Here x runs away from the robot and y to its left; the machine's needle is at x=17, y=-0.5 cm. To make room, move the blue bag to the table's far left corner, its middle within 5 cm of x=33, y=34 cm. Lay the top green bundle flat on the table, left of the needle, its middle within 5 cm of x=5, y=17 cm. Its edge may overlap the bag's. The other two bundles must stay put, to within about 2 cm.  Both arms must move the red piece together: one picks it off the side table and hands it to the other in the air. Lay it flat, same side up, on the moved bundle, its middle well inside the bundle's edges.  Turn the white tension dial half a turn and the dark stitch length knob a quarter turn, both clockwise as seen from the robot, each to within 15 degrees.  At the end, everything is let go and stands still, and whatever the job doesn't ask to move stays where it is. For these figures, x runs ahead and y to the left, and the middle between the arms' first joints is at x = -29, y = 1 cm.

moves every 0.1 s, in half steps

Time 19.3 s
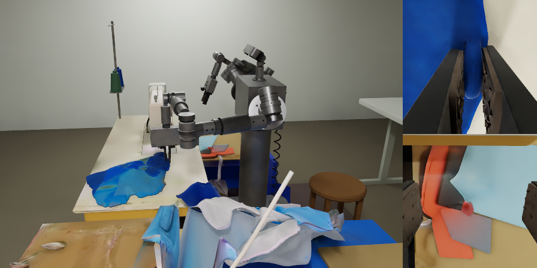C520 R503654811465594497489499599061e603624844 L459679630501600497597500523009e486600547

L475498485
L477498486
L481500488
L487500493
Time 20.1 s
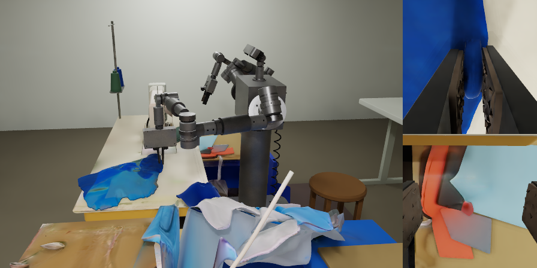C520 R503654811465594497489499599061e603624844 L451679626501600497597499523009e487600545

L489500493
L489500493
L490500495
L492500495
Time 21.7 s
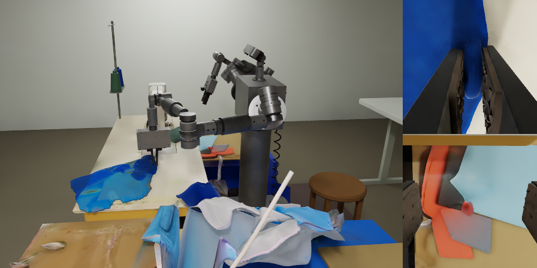C520 R503654811465594497489499599061e603624844 L445678622501600497597499523009e487600545

hold
hold
hold
L500500500500498500517
L500500500500498500517
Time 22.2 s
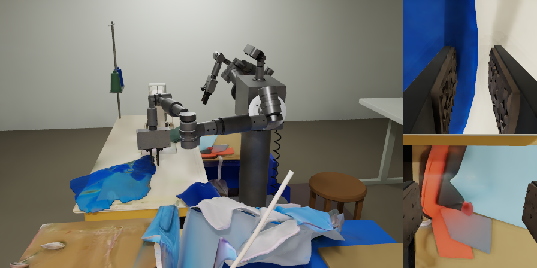C520 R503654811465594497489499599061e603624844 L445678622501600497597499523021e487600545

L500500502500500500507
hold
hold
hold
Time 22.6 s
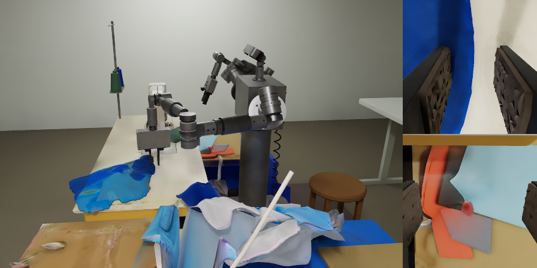C520 R503654811465594497489499599061e603624844 L445678622501600497597499523025e487599545

L508462503500504502509
L515426506498508504509
L523438510493518507500
L529462515491530511500
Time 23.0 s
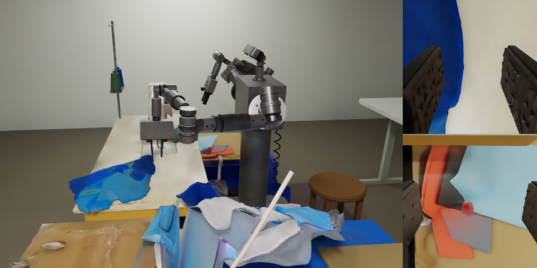C520 R503654811465594497489499599061e603624844 L449667623497600494599504513034e487594545

L533470516489534513500
L533472514489532513500
L533472514491532513500
L533470514491532513500
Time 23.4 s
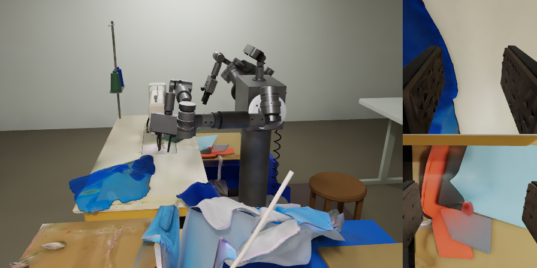C520 R503654811465594497489499599061e603624844 L456662626485598488598514488034e486590547

L533470514489532513500
L533472514489534513500
L533472516489534513500
L533470516489532513500
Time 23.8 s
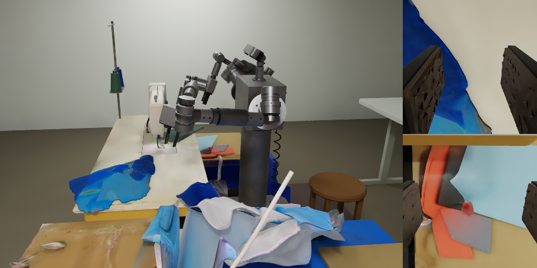C520 R503654811465594497489499599061e603624844 L463655628472595485590521462034e485586550

L533470516489532513500
L533472514489532513500
L533472514489532513500
L533472516491532511500
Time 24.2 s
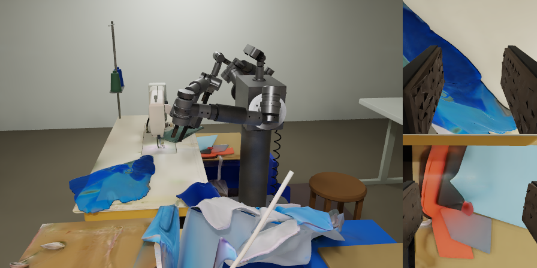C520 R503654811465594497489499599061e603624844 L471649631460590485576524440034e484581554

L533470516491532511500
L533470516489534513500
L535472516489534513500
L535472516489532513500
